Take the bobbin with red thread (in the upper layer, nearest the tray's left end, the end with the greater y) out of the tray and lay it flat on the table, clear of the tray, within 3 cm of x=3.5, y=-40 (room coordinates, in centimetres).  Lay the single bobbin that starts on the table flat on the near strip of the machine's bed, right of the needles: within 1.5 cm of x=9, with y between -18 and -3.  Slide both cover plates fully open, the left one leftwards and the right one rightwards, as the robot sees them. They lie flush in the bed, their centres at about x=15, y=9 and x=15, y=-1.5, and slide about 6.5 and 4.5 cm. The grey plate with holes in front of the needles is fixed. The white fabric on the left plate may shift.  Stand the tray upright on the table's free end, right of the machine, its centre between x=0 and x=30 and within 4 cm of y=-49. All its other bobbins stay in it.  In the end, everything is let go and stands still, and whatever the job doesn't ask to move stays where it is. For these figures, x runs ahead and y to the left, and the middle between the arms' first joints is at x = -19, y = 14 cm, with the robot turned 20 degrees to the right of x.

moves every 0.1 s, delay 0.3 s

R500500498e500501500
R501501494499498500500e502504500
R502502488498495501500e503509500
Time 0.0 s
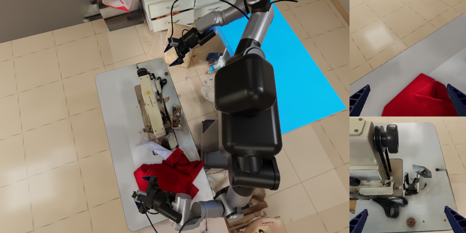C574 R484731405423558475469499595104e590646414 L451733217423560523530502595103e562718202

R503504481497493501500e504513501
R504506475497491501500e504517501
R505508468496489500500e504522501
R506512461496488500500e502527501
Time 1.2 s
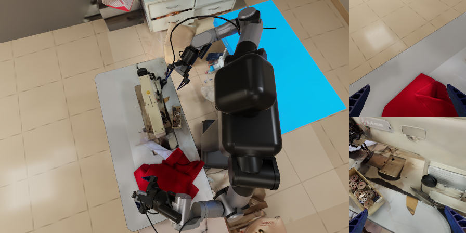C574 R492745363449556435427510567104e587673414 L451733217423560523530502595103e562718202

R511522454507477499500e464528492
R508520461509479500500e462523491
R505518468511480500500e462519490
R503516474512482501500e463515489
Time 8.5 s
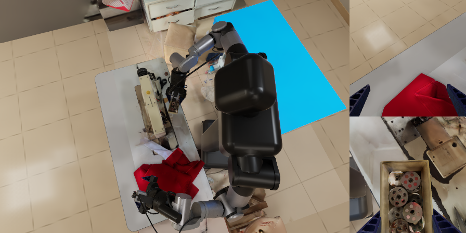C574 R497763342489582444402500519061e559688411 L451733217423560523530502595103e562718202

R496497514499505500490
R496497515499505500490
R496497515500505500490
R496497514500505500490
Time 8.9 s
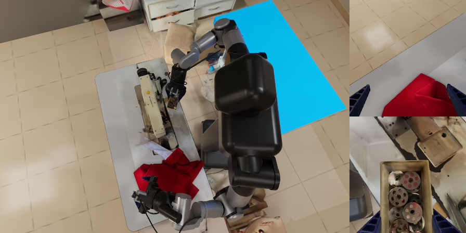C574 R496762348485582445403500526061e562685413 L451733217423560523530502595103e562718202

R495497514500505500490
R495498515500505500490
R496498515500505500490
R496498514500505500490
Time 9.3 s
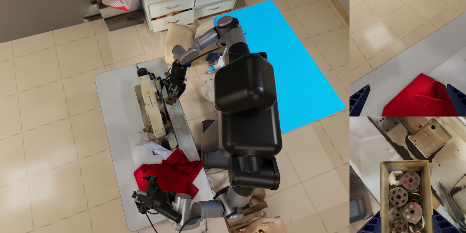C574 R494761353482582446405501533061e564682414 L451733217423560523530502595103e562718202

R496497514500505501490
R495497514500505501490
R496498514500505500490
R495498514500505500490
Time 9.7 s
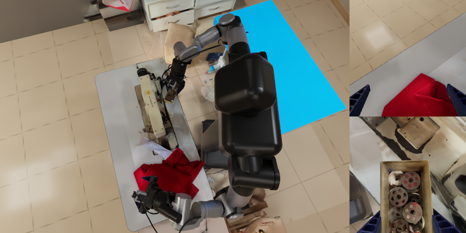C574 R493761359478582447408500539061e566680415 L451733217423560523530502595103e562718202

R495498515500505500490
R495498515500505500490
R495498515500505500490
R495498514500505500490
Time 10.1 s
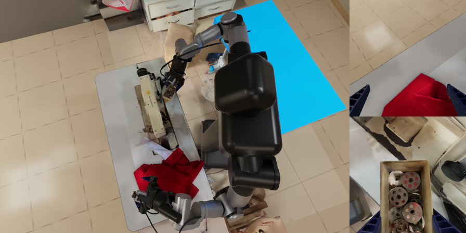C574 R491760365474582449411500546061e568679415 L451733217423560523530502595103e562718202

R495498514500505501490
R495498514500505501490
R495498514500505500490
R494498514500505500490
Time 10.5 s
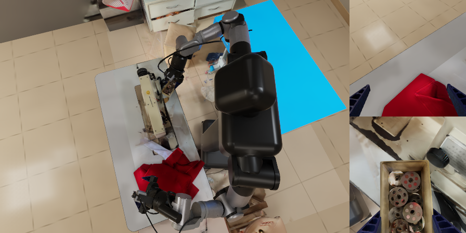C574 R489760371471582451414500552061e569677416 L451733217423560523530502595103e562718202

R494498515500505500490
R495498515500505500490
R495498514500505500490
R495498514500505500490
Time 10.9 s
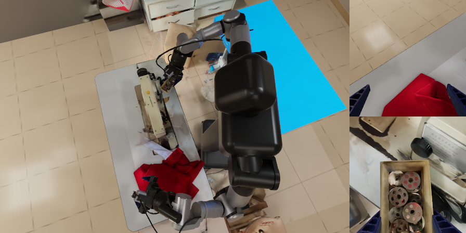C574 R488760377467582453418500558061e571677416 L451733217423560523530502595103e562718202

R494498514500505501490
R494499514500505501490
R495499514499505500490
R494499514499505500490
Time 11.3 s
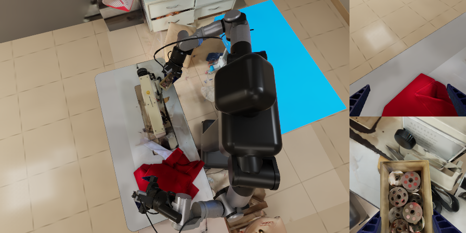C574 R486760382464582456422500563061e571676416 L451733217423560523530502595103e562718202

R494499514500505500490
R494498513500505500490
R494498513500505500490
R494498514500505501490
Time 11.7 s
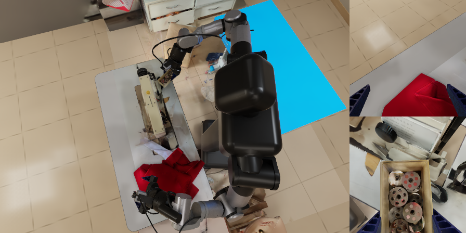C574 R484760388461582458427500569061e571676416 L451733217423560523530502595103e562718202

R493498514500505501490
R494499513499505500490
R493499513499505500490
R494500513500505500490
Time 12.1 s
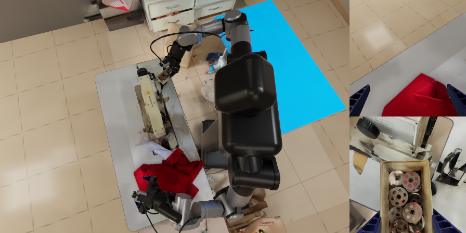C574 R482760394458582462432500573061e571676416 L451733217423560523530502595103e562718202

R494500513500505500490
R494500513500505501490
R493499513500505501490
R493499514500505500490
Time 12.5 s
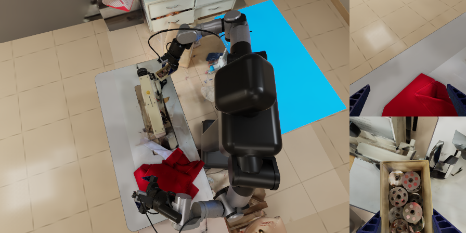C574 R480760400456582464438500578061e571677416 L451733217423560523530502595103e562718202

R493499514500505500490
R494500513499504500490
R494501512499504500490
R493501512500505500490
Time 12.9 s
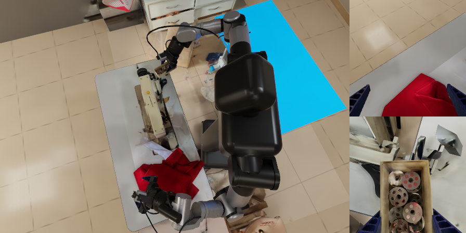C574 R477761405453582468443500582061e570678416 L451733217423560523530502595103e562718202

R493501512500505500490
R492501513500505501490
R492501513500505501490
R492500513500505500490
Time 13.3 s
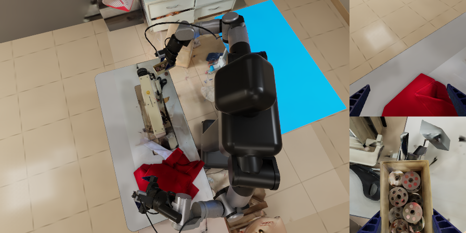C574 R475762411451582471449500586061e568679415 L451733217423560523530502595103e562718202

R492500513500505500490
R491502511500505500490
R491504510500505500490
R489503509500505501490
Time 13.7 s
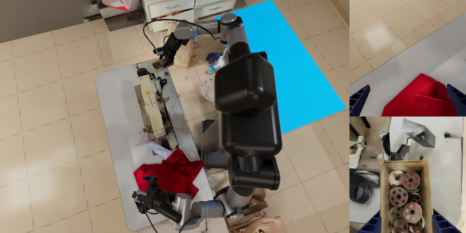C574 R472762416449582475455500589061e566680415 L451733217423560523530502595103e562718202

R488503510500505501490
R488503509499505500490
R489503509499505500490
R490504509500505500490
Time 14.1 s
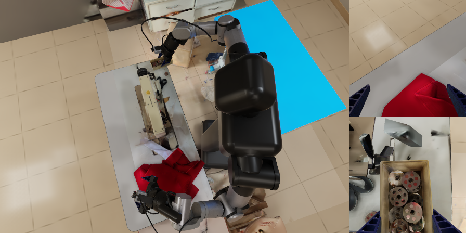C574 R469764420447582479462500592061e562682414 L451733217423560523530502595103e562718202

R491503508500505500490
R490504504
R491506501
R492507499
